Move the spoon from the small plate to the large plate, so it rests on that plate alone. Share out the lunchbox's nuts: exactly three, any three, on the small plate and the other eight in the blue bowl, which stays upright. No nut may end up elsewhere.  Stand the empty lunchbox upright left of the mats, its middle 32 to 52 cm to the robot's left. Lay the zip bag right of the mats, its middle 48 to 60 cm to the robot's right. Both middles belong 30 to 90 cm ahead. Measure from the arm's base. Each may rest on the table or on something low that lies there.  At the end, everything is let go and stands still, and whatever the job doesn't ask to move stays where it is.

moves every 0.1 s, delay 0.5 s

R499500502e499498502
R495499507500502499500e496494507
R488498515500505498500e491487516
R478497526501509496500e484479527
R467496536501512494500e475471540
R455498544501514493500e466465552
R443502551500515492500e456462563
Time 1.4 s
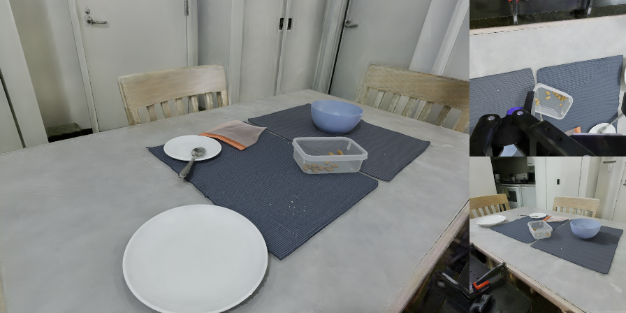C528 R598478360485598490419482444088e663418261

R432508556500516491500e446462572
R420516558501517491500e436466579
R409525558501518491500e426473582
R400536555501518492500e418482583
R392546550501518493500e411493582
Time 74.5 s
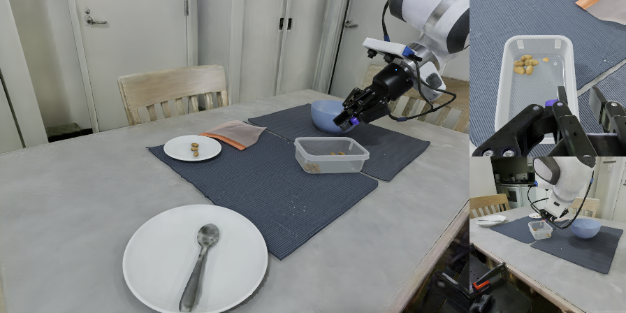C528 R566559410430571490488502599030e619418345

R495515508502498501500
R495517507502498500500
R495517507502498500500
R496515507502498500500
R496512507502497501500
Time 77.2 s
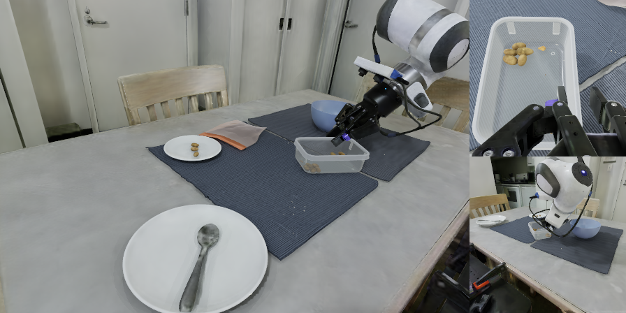C528 R564568411430571490486500599029e616424352

hold
hold
hold
hold
hold
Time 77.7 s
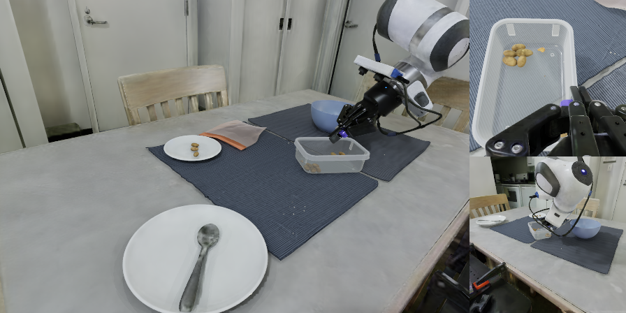C528 R564568411430571490486500599004e616424351

hold
R500488500
R500476500
R502458503
R504445504
R508445511500497499496
R512451516500496499496
R516463524500495498496
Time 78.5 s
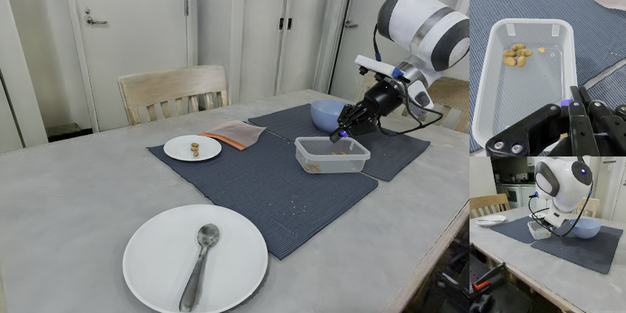C528 R564567411429570490486500599004e617423350

R518474531500494498496
R518481538499494499496
R518485543499494499496
R519489547500493496496
R520493549501493494496
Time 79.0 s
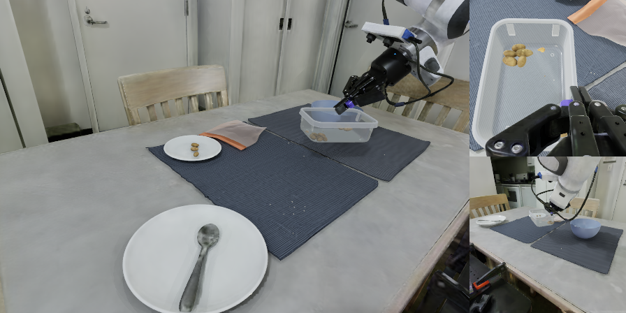C528 R565548415429570489484500599004e619416342

R520497551502493490496
R519499552502493488496
R519501553503493486496
R519501553503493486496
R518502553503492485496
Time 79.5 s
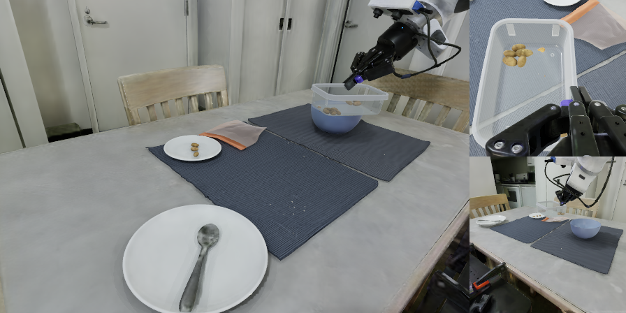C528 R571537426431571485478498597004e621415342

R518503554504492485496
R518503555504492485496
R519504555504493485496
R519504555504493485496
R520504555504493484496
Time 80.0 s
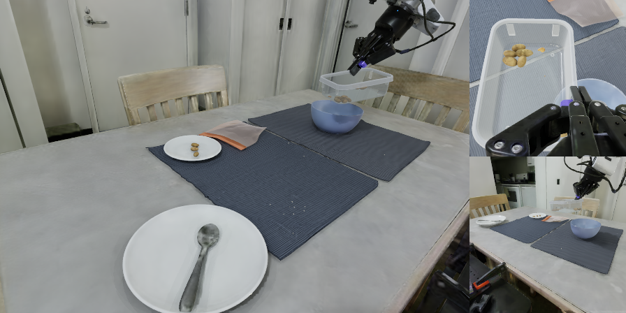C528 R579532441443581484470497595004e621419347

R519504555504492484496
R518503554504492483496
R510504544506494481496
R503504534508496478496
R494505519510497476496
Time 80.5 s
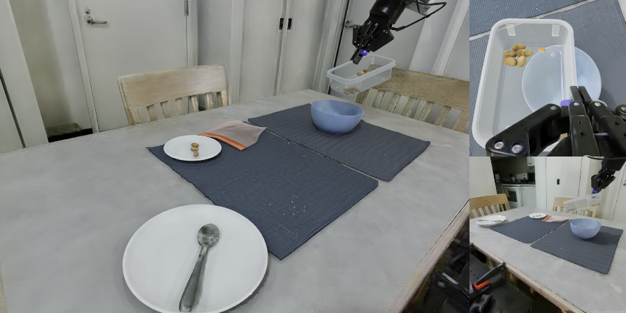C528 R586527457459590486462497592004e618425353

R488503511512498475496
R484503505513498475496
R484503498513499475496
R485505494513499475496
R485507492513498476496
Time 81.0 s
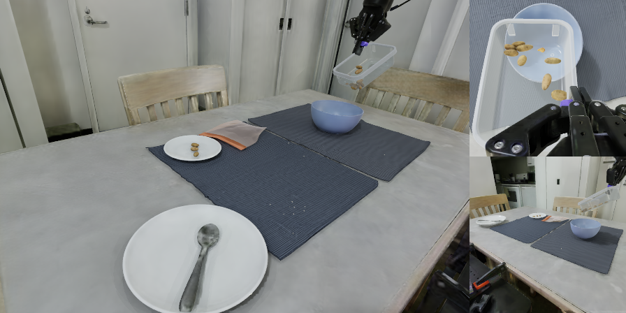C528 R591524470481598491456500590004e614432359

R485511491514498476496
R485513492513498477496
R489513495510497484496
R490514497508497487496
R493514501507497488496
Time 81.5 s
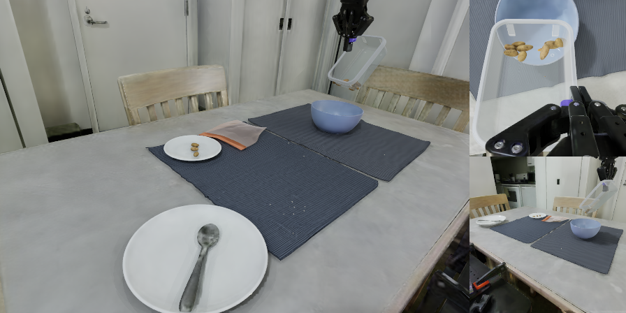C528 R584522470513599505456502590004e602430353

R494514503507497489496
R492515504507496490496
R492515506505496492496
R492515506505496492496
R491515506505496492496
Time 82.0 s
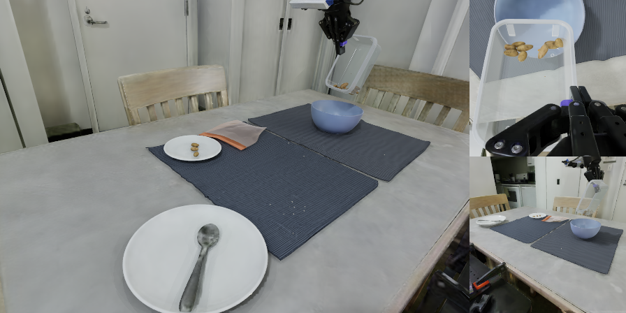C528 R579524466537592516457501590004e592429346

R491516506505496492496
R490516505504496493496
R492514506503495494496
R494512507502495496496
R496511508501496497496
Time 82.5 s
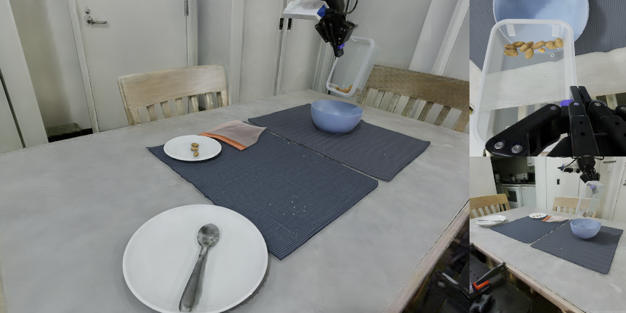C528 R577525464546586521458501591004e588430344

R496510508501496498496
R496510508501496498496
R495511508501496498496
R495510507501496498496
R495508505500497499496
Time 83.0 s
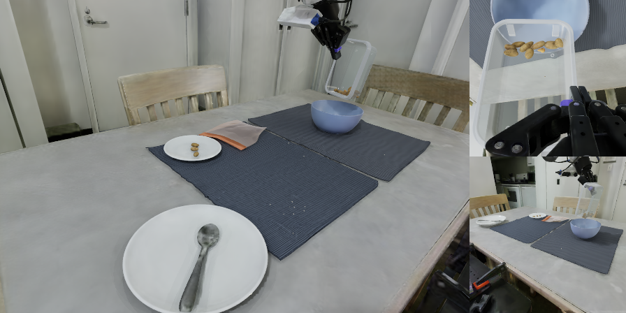C528 R576527464550583524457500590004e585431343

R496504504
R497500503
R498497502
R499497501
hold
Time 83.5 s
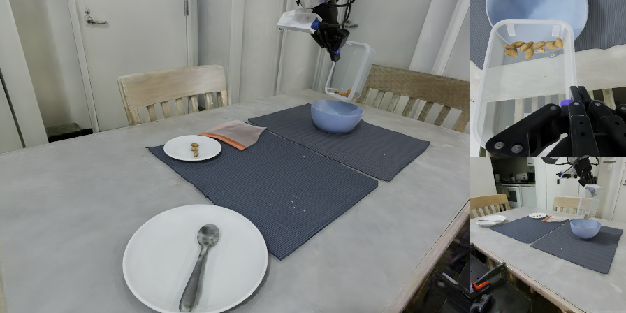C528 R576529465551582525455500589004e585432343

hold
hold
R502500499
hold
hold
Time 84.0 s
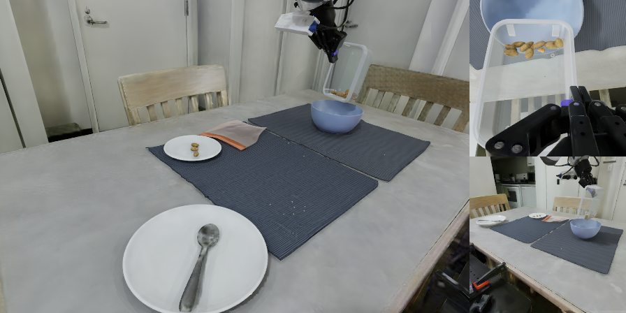C528 R575529466551582527454500589004e584433344

hold
R500499498
R500499498
R500499498
R500499498
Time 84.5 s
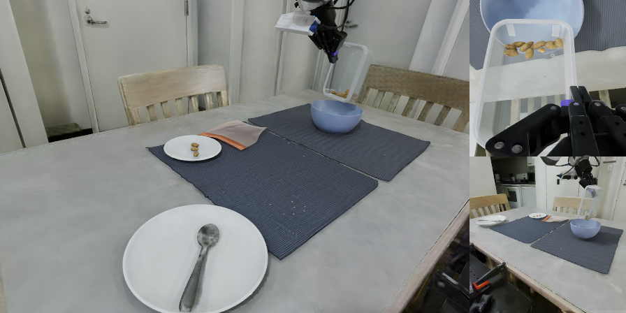C528 R575529466551582526454500589004e584434344

R497504498502500497496
R493508498503500493496
R490512498505500490496
R488516499507501488496
R488518501509502486496
R490517503510502485496
R492514505511501485496
R492512505511501485496
R492509505511501485496
R492508504511501485496
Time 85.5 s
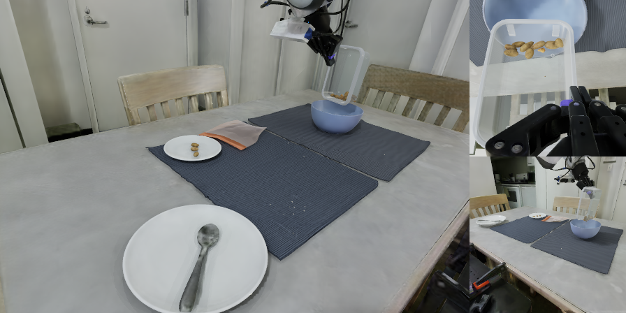C528 R572532464556578528453502588004e581436344

R491507504512500483496
R491506504513500482496
R490506503513500482496
R489505503513500483496
R491502505511499487496
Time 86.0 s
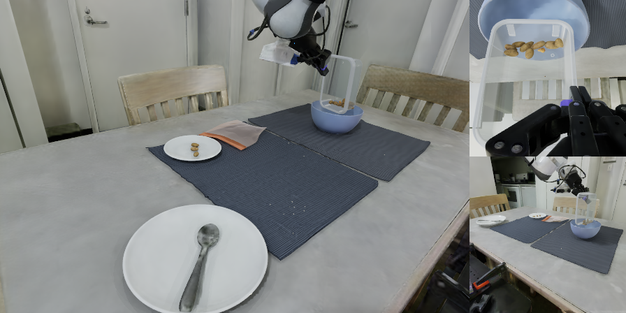C528 R569538463568565533454503589004e573444343

R492500505511499487496
R493499504511499486496
R493498503510499487496
R491500502511498487496
R490500502511498487496
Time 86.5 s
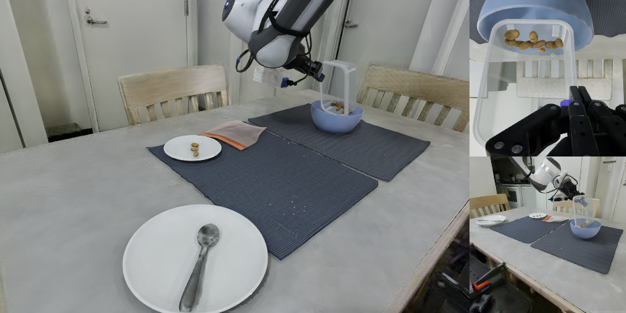C528 R567542461579548538455504589004e566455341

R491499503509498490496
R492498504507498493496
R494496506506498496496
R495495506505498497496
R496495505505498498496
